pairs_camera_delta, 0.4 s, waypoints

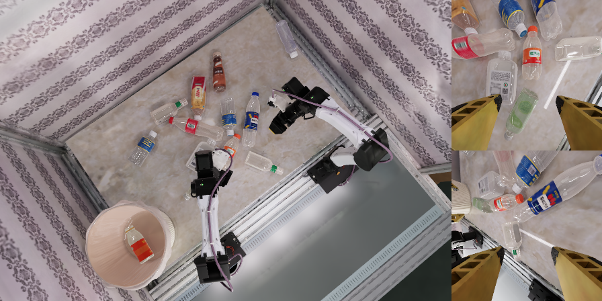R 198 -105 1244, -49 36 79, 50 -62 60, 67. L -36 63 1230, 18 -23 96, 89 45 -6, 78. Camera 1368, 0 -16 -99

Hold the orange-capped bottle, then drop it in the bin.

R: position x=-11 y=+2 z=-13 rotation rx=-0.7 ry=-3.7 rz=+0.0 grip=+1 | L: position x=+10 y=-5 z=+5 rotation rx=+1.2 ry=+1.8 rz=+0.7 grip=+1
